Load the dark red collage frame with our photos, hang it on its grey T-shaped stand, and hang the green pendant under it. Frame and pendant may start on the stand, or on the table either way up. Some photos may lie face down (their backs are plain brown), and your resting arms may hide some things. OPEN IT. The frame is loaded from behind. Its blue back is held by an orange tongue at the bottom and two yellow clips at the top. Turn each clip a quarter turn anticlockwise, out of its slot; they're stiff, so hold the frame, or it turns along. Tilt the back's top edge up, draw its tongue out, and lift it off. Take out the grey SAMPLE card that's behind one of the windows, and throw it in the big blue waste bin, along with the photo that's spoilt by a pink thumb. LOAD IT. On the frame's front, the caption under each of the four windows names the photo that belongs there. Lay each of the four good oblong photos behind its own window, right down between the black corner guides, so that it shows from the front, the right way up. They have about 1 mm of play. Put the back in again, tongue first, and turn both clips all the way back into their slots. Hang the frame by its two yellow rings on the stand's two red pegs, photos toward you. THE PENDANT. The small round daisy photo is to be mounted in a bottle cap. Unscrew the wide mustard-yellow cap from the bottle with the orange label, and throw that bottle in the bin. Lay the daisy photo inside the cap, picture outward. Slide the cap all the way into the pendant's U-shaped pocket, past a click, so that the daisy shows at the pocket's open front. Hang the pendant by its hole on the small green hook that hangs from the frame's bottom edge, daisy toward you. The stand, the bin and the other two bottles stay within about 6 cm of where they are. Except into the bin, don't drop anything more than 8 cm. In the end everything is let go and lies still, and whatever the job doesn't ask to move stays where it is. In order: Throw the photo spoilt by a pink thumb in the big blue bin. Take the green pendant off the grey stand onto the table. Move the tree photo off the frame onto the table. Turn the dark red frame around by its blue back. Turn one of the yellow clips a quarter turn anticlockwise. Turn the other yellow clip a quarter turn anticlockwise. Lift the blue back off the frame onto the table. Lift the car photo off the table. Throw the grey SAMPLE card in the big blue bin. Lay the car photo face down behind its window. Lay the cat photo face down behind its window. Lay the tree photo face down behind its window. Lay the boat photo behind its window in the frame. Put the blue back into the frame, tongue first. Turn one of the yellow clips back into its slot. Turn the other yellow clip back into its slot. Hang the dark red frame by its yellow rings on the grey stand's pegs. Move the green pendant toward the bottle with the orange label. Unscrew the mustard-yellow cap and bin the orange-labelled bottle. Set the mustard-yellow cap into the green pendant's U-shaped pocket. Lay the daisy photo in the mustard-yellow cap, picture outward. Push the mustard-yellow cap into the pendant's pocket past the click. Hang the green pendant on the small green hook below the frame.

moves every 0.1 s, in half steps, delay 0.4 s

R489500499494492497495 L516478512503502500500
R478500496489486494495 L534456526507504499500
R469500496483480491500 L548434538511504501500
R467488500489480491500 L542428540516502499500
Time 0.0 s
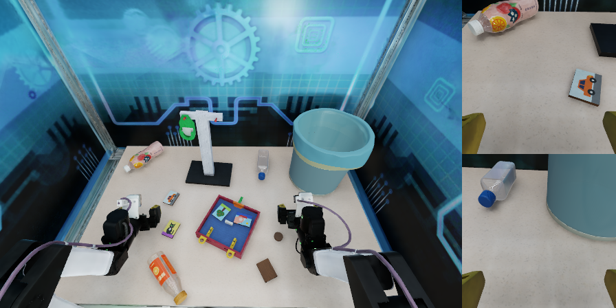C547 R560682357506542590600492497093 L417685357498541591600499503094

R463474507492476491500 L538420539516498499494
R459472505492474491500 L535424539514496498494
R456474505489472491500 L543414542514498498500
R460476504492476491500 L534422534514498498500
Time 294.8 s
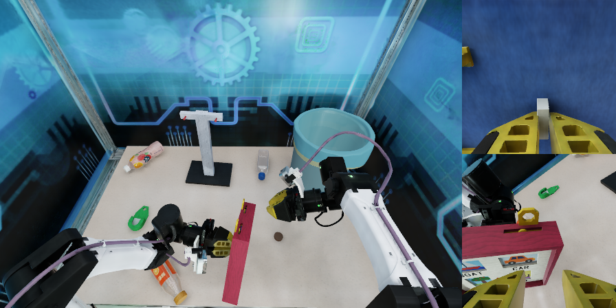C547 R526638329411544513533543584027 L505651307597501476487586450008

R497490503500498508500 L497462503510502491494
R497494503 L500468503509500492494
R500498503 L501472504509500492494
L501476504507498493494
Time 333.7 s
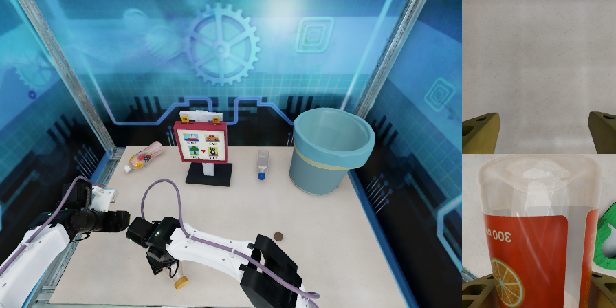C547 R452684310479597515581508558053 L403672337501587549600500498070

R489422574494524544490 L547486490529506517500
R483414580493524546490 L540484494530500519500
R475410579496522547490 L538486498530500519500
R473410586498522548490 L540482499533500519500
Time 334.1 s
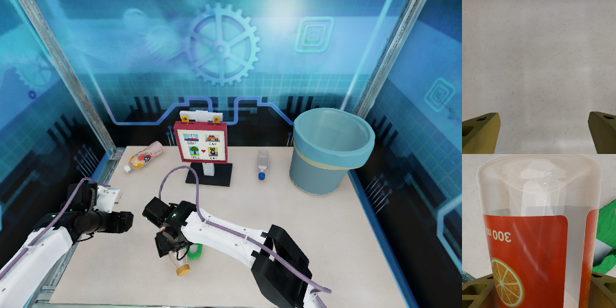C547 R455680320471595512586521546053 L407671337500586551600504493070

R476422589496524547490 L537482499534498520500
R477440582495522542490 L534480499533496519500
R486452588492522539490 L533478500536496519500
R491462592491522538490 L530476500537494517500
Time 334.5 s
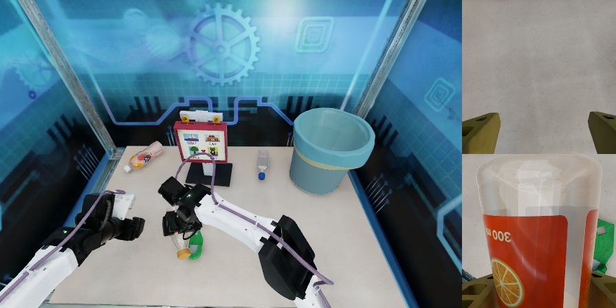C547 R456673333458590511588537531053 L418669335497578563598516486070

R493464590492522536490 L530478500537496517500
R498462593492522536490 L530474500539496516500
R499456595494522538490 L530472500539494516500
R501456594492522539490 L531472499539494513500
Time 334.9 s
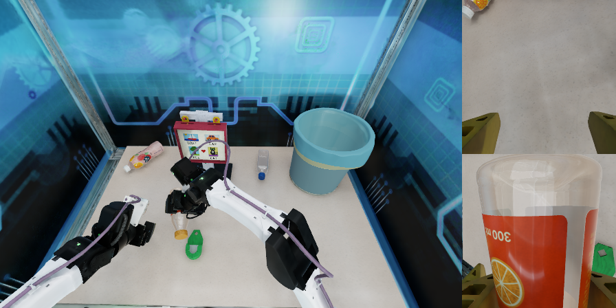C547 R457667345447584513585550517053 L427668334493569572594529482070

R497462568496514531490 L541470498542496516500
R488470540500506524490 L547474498546498521500
R479472519505500517490 L555476496547500525500
R478474512506498516490 L555470496548500527500
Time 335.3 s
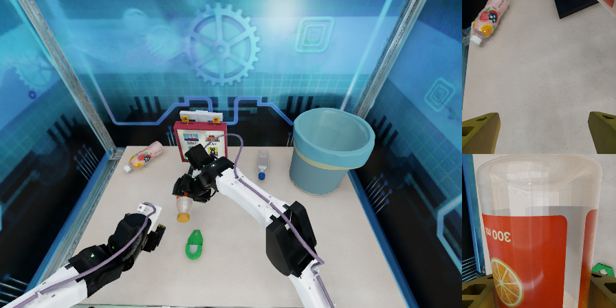C547 R459665357441579515580559504053 L435665333492558581590539481070

R478476512508498515490 L551464497548500524500
R480476513508498515490 L541462498546498521500
R481480512508498512490 L529466496540498518500
R487484509507500507490 L513470496531496510500
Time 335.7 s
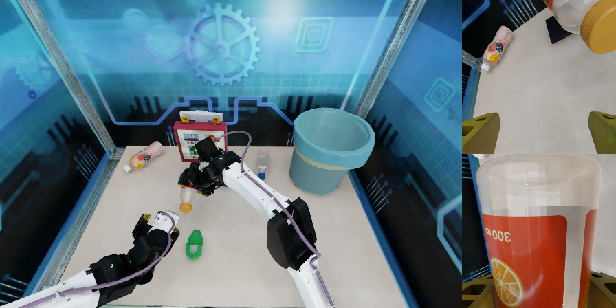C547 R462664363437576516577564497053 L446663331493542590584552483070

R493490507504500504490 L509474495525496507500
R496494504 L507478493522496507500
L509488492518498508500
L506494492517498509500
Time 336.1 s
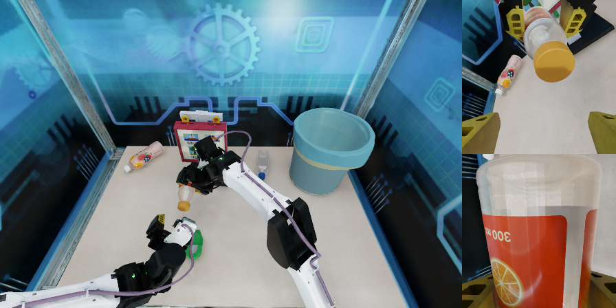C547 R460662363434573517574567498053 L456660331494524597576564489070

L503492492515498508500
L505494490514498506500
L505492490512500505500
R501504499 L502494490512500505500
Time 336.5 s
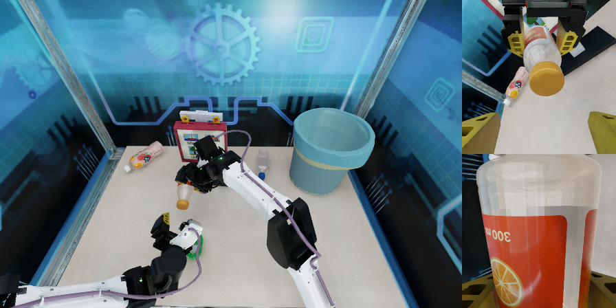C547 R459661364433572518573569499053 L460657331494514599573568495070

R501504499 L495498491508498503500
L492500491506498503500
L489502491
L489506491
